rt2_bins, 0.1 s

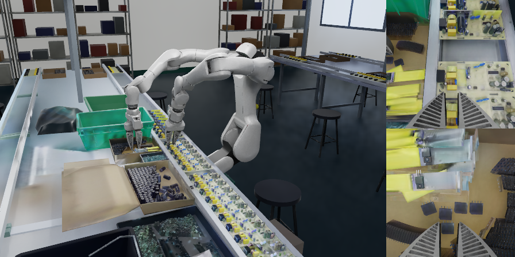R 589 -187 23, 0 0 -100, 100 6 0, 28. L 408 -67 78, 5 -39 -92, -100 0 -5, 20. Camera 912 1686 826, -32 -88 -34, -94 34 0

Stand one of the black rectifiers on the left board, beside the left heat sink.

0 129 128 128 128 128 128 196 128 128 128 128 128 128 185
